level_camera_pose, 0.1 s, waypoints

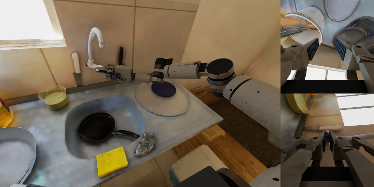R -194 299 548, -97 2 25, 0 -100 7, 8. L -833 195 -80, -31 86 40, -68 9 -73, 41. Base. Head -24 39. Camera 484, 5 63 78, 100 -8 0
R452575387403502525500400507008 L292549230469586540432509427041 B500500500 E500500

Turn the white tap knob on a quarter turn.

R451576387403502525497400493000 L292549230469586540432509427042 E502500
